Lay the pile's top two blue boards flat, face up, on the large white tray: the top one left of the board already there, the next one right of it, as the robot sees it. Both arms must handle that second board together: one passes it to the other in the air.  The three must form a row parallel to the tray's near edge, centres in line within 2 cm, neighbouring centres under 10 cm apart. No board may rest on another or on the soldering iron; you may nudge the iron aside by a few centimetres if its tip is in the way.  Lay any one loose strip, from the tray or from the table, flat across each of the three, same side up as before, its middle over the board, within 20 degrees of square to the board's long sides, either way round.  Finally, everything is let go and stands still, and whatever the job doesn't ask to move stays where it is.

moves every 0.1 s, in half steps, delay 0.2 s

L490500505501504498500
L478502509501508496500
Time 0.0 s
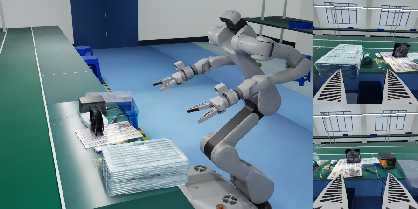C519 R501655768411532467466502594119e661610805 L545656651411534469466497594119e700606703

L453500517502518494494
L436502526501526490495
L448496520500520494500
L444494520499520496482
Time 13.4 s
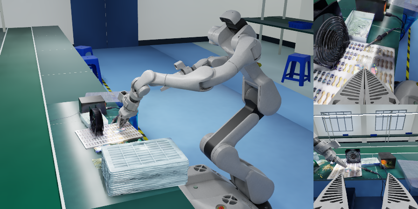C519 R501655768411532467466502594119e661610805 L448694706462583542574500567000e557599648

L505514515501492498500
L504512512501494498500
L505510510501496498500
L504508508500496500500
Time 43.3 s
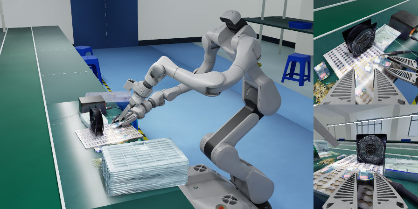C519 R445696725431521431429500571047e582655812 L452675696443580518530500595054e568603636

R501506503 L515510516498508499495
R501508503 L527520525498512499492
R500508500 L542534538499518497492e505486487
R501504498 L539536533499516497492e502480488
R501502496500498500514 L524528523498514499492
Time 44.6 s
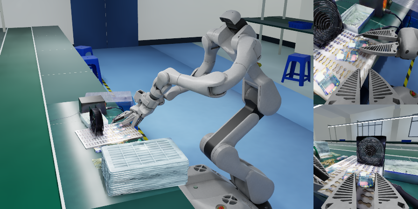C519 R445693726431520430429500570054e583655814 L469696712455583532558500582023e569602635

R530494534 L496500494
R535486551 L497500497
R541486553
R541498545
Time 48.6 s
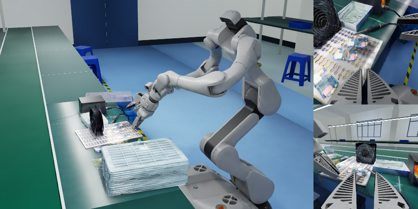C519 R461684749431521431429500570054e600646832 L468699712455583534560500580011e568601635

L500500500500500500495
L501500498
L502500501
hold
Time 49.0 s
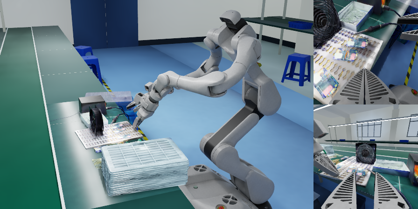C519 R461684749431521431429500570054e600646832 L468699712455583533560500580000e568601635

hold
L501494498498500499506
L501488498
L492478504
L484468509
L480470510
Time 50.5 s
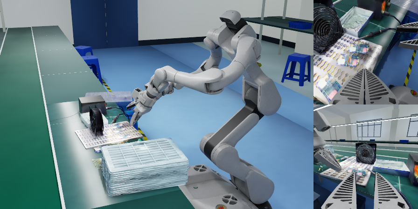C519 R461684749431521431429500570054e600646832 L465693713455583533560501580000e566598636

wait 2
L495496502
L490492505500502500500
L469486516502506501500
L450486522500508500500
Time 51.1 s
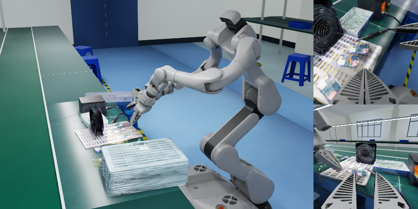C519 R461684749431521431429500570054e600646832 L465692713455583533560500580000e564597638

L434488529499508502500
L433494533499508502500
L442498532499508502500
L465496519
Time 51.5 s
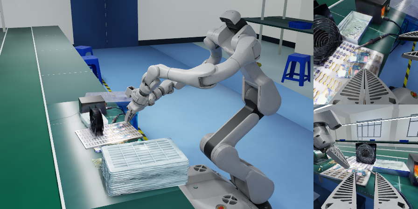C519 R461684749431521431429500570054e600646832 L455691717458583536564499577000e558593645

L474504514499504502500
L474514512499506502500
L474512514
L477508511
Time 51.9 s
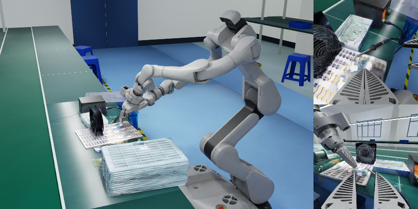C519 R461684749431521431429500570054e600646832 L448692721459583537567499575000e552590654

L482508508499504502500
L489510507
L492510506499504502500
L492512504500506500500
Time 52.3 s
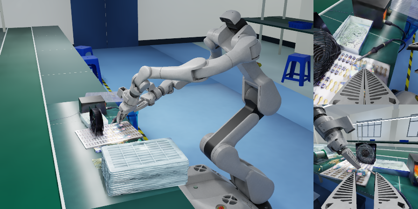C519 R461684749431521431429500570054e600646832 L445694723459583538568500573000e550589660

L493510502
L493506502
L495508502497504501500
L497508501
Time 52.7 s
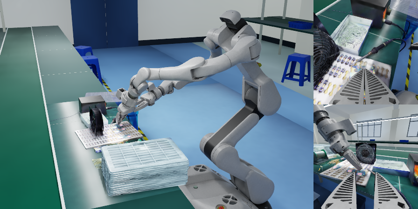C519 R461684749431521431429500570054e600646832 L443696724460583540570499572000e549589663

L497504501499502502514
L498502499499502502514
L499504497497502501510
L501504496
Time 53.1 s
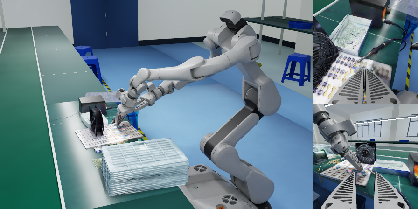C519 R461684749431521431429500570054e600646832 L443697724461583540571499571007e548589665

hold
hold
L498502495
L499502496
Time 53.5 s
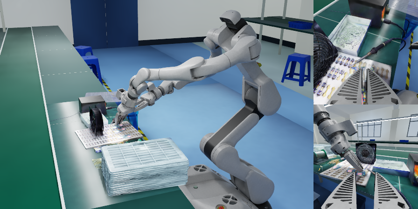C519 R461684749431521431429500570054e600646832 L443697725461583540571500570012e548589665

hold
hold
hold
hold
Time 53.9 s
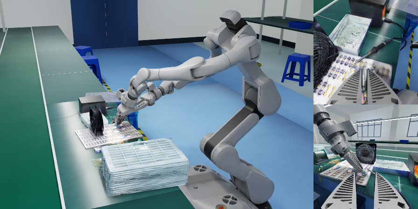C519 R461684749431521431429500570054e600646832 L443697724461583539571500570012e548589664

L501492496
L505484493500502500500
L516470472501506498507
L529460455503508499507
L534470436500506500507
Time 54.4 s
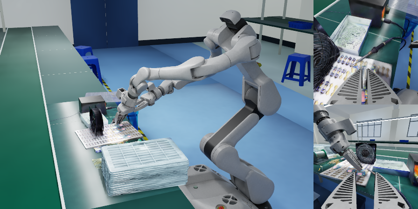C519 R461684749431521431429500570054e600646832 L444695723461583540572501569014e549588662

L538486431500506500505
L538492435501506498500
L532502439500506500500
L525510447500506500500
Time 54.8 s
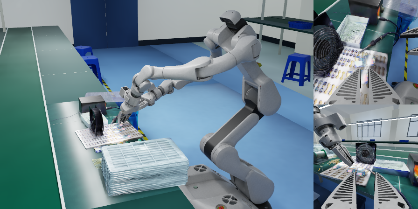C519 R461684749431521431429500570054e600646832 L451690712464583542576500565021e554585649

L524514458500506500500
L518512466e520514475
L511506481e514514486
L512514490503502499500
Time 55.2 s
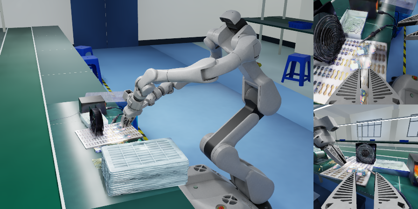C519 R461684749431521431429500570054e600646832 L456692702465583543579501561021e559585641

L512516490501504498500
L508516488
L506512489501502498500
L507510492
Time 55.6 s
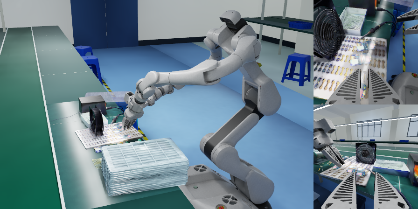C519 R461684749431521431429500570054e600646832 L458694699466583544580501560021e560587639

L505510493500502500500
L506510494
L506510496
L505512498500502500500
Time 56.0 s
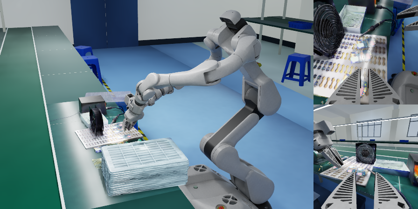C519 R461684749431521431429500570054e600646832 L458695698467583545581501559021e561587639

L504510499
L503504499
hold
hold
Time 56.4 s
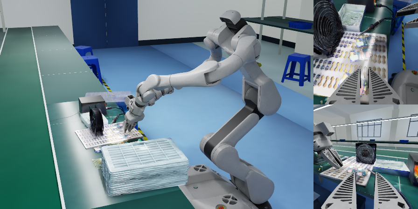C519 R461684749431521431429500570054e600646832 L459697697467583545581501558021e561588639

hold
L502506501501500498495
L502512501501500498495
L501510503500502500493
L502506505
L501504504
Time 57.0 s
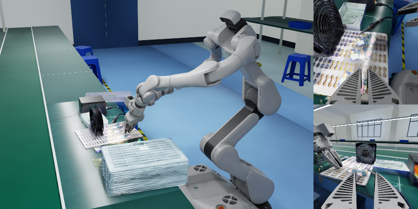C519 R461684749431521431429500570054e600646832 L459698697467583545581500558016e561588639

L501504504
L501504504
L502502505
L502502505
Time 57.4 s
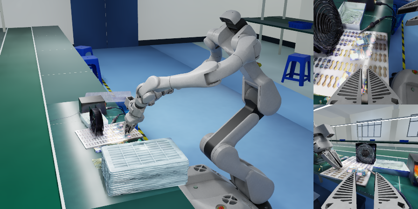C519 R461684749431521431429500570054e600646832 L459699697467583545582501558013e561589639

L501502503
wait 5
L501502503502500501495
L502502501500500500495
L503500499501498498495
L499496496500498500495
L499496497
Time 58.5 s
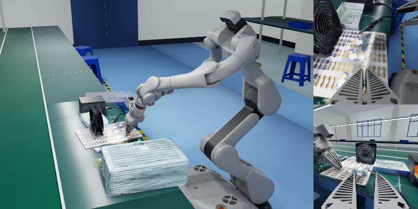C519 R461684749431521431429500570054e600646832 L459699697468583546582500557006e561589639

L497496497
L497496497
L497496497
L497490497
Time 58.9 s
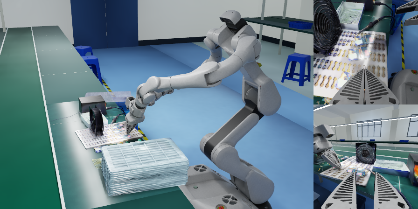C519 R461684749431521431429500570054e600646832 L460699697468583546582500557000e561589639

L497484497
L494474494
L494468487
L493470485
L491474484
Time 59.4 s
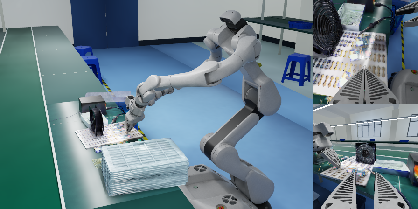C519 R461684749431521431429500570054e600646832 L459696696468583545582501557000e561588638

L493484489
L496492492
L497494497
L496494499
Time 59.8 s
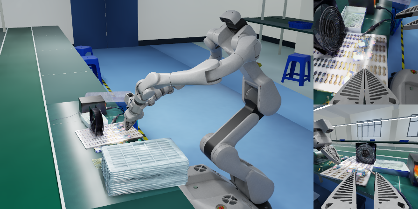C519 R461684749431521431429500570054e600646832 L459693694468583545582501558000e561586638

L498494499
L498496499
hold
hold
hold
